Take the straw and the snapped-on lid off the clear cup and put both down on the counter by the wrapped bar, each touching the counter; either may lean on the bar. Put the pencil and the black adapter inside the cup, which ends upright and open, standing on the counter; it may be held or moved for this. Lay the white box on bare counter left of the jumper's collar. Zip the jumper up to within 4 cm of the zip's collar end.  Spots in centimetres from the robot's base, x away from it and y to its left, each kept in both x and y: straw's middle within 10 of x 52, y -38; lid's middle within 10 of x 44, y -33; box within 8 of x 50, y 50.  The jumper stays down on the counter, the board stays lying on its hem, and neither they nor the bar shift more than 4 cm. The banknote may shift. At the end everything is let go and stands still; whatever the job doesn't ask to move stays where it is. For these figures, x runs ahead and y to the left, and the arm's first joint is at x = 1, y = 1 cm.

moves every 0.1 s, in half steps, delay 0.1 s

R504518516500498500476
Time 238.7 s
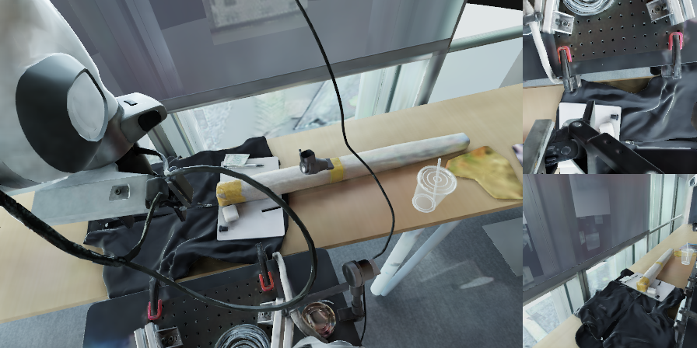C552 R442608314503600491400503494088e464503209

R508536531501498501476
R515572563504494502480
R523602588504492502489
R533628607504490502500
R538642616501488501500
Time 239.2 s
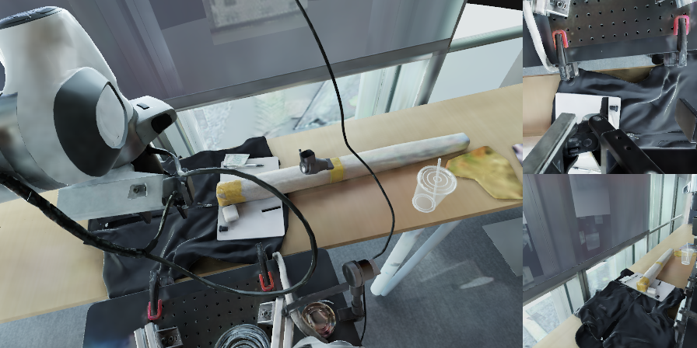C552 R443616322502600495400501492064e462501219

R538648624501486501500
R536646631501486501500
R535646635503486500500
R536646637503486500500
R533650634503486500500
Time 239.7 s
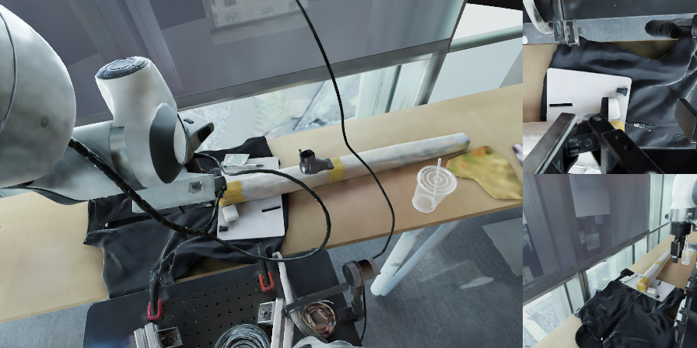C552 R448641341500600498401500487064e459501252

R531654631503486500500
R521654615501488499500
R513654601500492500500
R505638581
R503620567
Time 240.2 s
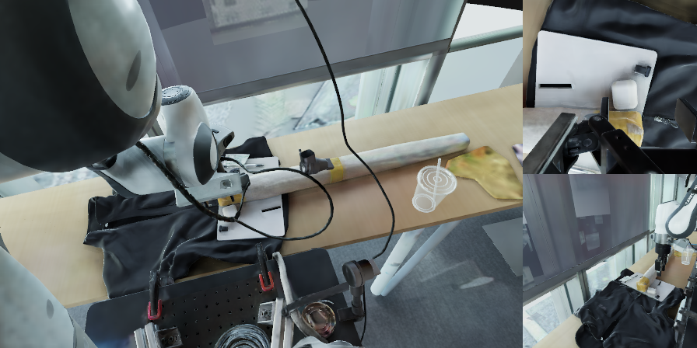C552 R452667360500600499402500482064e457514283

R502588551
R502562540
R502532528
R502514520
R504504513
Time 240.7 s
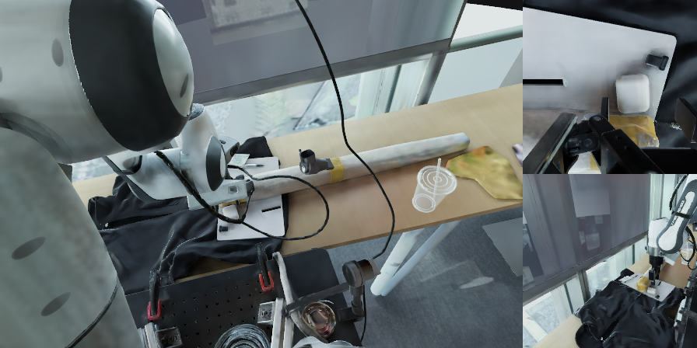C552 R452682366500600499402500481064e456526296

R504500510
R504500507
R504500504
R504502504
R503502503
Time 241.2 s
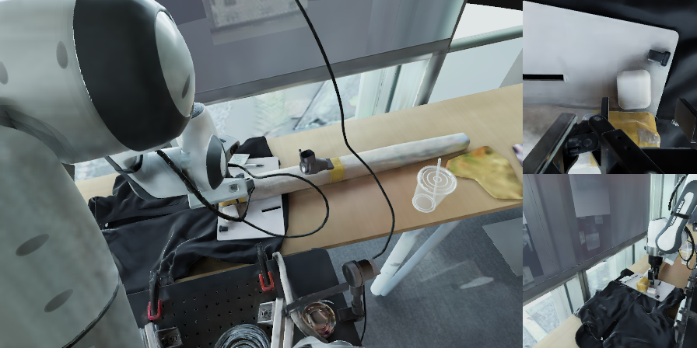C552 R452681367500600499402500480064e456526297

hold
hold
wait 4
R499518499
R497538500
R496562498
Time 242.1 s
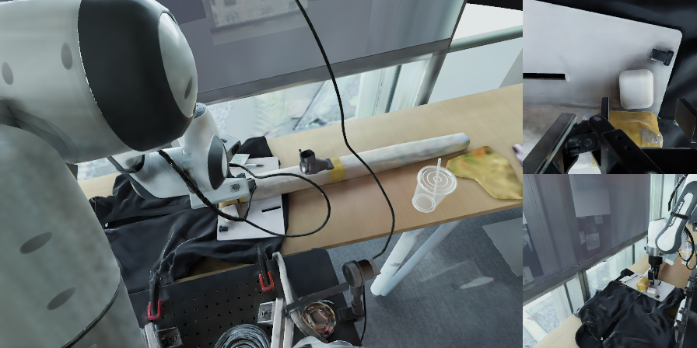C552 R452683368500600500402500480064e456528298

R496578498500498500500
R496576501
R496566504
R497550506
R496536507
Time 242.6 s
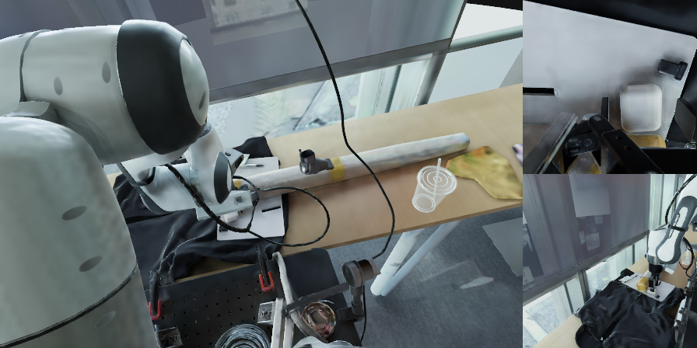C552 R452694367500600499402500479064e456535303

R496528504
R496522504
R497514503
R497508503
R496504501
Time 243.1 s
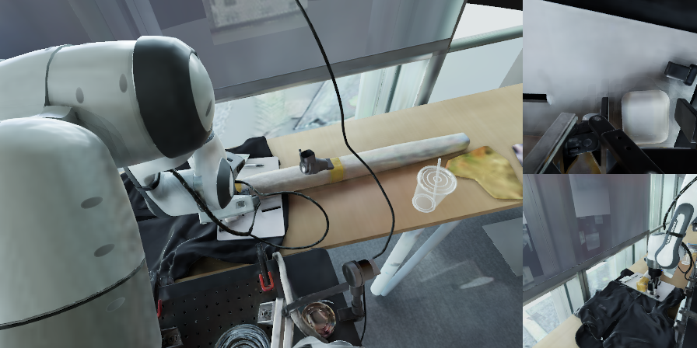C552 R452699367500600499402500479064e456539306

hold
R497500500500498500460
R497500500500498500460
R497500500500498500460
R499500499500500500460
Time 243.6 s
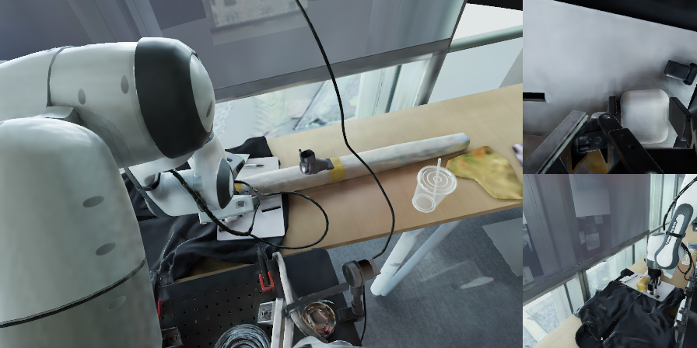C552 R452700368500600500402500479048e455540306

R500500500500500500460
R500500500500500500460
R500500500500500500460
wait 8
R500476497
R500450494
R492410488
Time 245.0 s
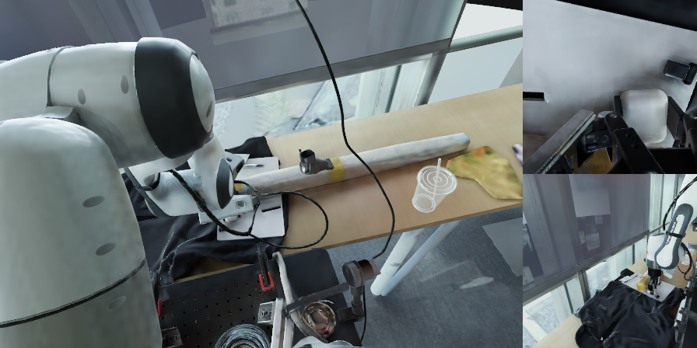C552 R451699368500600500402500479043e455538305

R488372481
R449364463499504499490
R412368448497508497490
R363402432496514498490
R335436422494518497490
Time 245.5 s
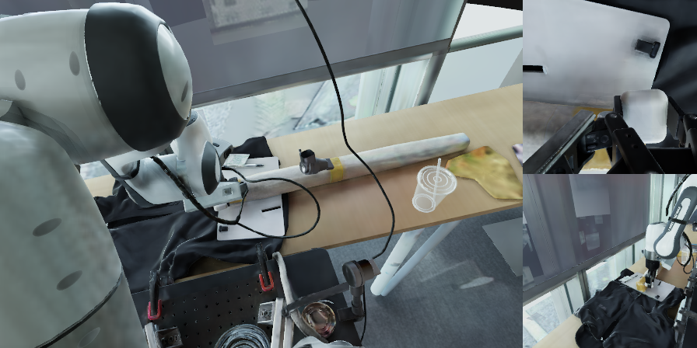C552 R443684369499600502402499479043e452529298

R324462422494522497490
R326476428494524497490
R333480435496524496490
R339478444496526496490
R339476452497526497490
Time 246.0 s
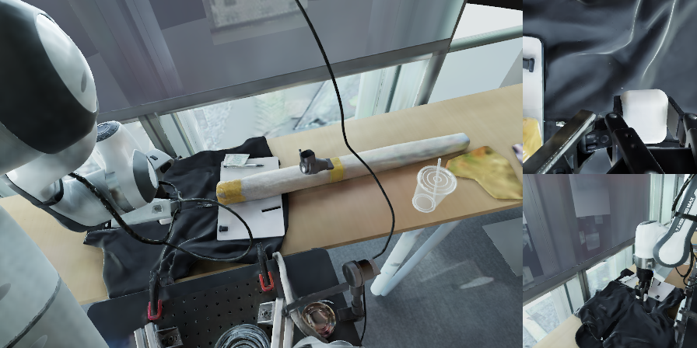C552 R407679357498600501401498488043e437525290

R336478458497526497490
R333482460499526496490
R330490463497526494490
R327496463497526494490
R324498466497524494490
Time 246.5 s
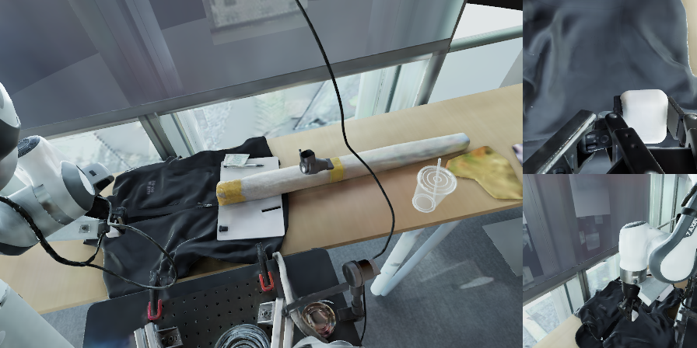C552 R373676347498600501400498499043e423526283

R324500469499524496490
R324502472499526496490
R335514475499526496490
R344526478497526494490
R373558486497520494490
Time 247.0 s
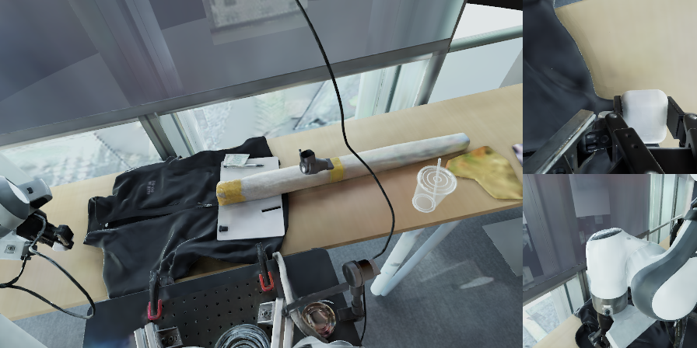C552 R340675339498600501401498510043e409535279

R398584492499516496490
R435608501499510496490
R459622506499508496490
R474610511499508496490
R477592511500508497490
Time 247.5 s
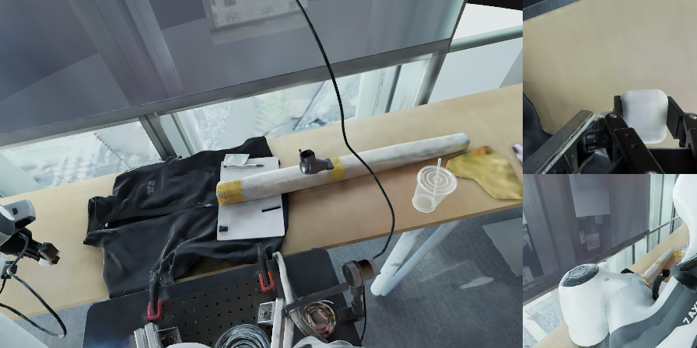C552 R325690336500600500401500515043e399551280

R479566509501506499490
R483546508501506501490
R486532505501506501490
R487524504500506500490
R491514503501506499490
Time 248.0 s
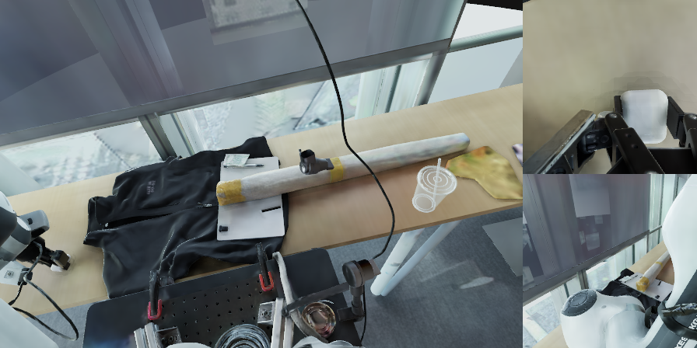C552 R323702337500600500401500516043e396562282

R493508501501506499490
R494502500501506499490
R494500500501506499490
R496498498501506499522
R497500500501506499522
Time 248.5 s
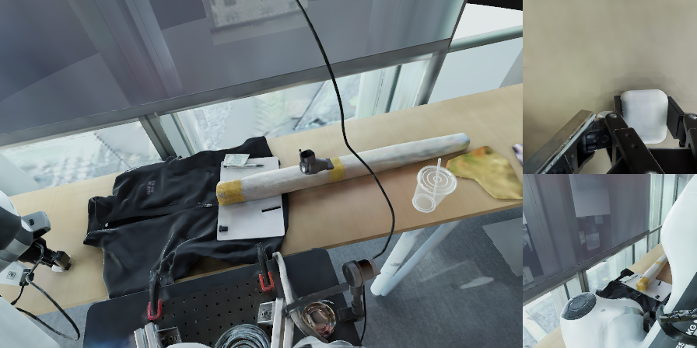C552 R322704337500600500401500516043e396564282

R499500499500504497522
R500500500499504499515
R501500499499502499507
R504500499
R506500500
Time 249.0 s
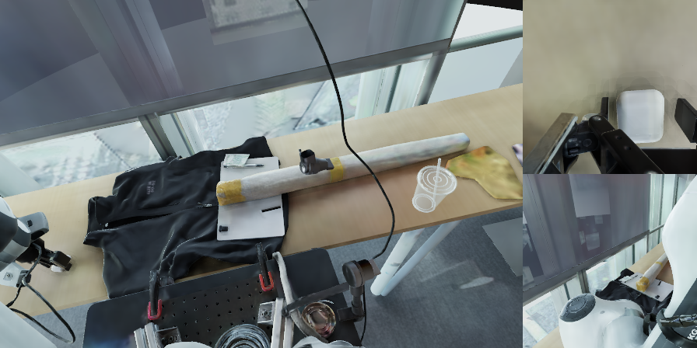C552 R321704337499600500402499518065e395565281

R504500499
hold
hold
hold
hold
